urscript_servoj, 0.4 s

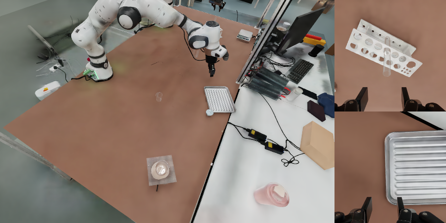R joints 15 47 9 -72 -5 135 -7, 762 -216 147, 24 14 -96, 51 -86 0, 41. L joints 1 -3 -4 -129 32 123 75, 512 612 257, 3 45 -89, -100 8 1, 50. Camera 854 -1157 853, -23 55 -81, 88 47 7
servoj([0.2608, 0.8285, 0.1649, -1.2560, -0.0922, 2.3527, -0.1148]) # right
rq_move(137) # right
servoj([0.0096, -0.0587, -0.0695, -2.2578, 0.5653, 2.1387, 1.3003]) # left
rq_move(108) # left

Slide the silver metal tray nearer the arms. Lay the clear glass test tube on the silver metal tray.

servoj([0.2701, 0.8667, 0.1634, -1.2113, -0.0942, 2.3527, -0.1208]) # right
rq_move(135) # right
rq_move(107) # left
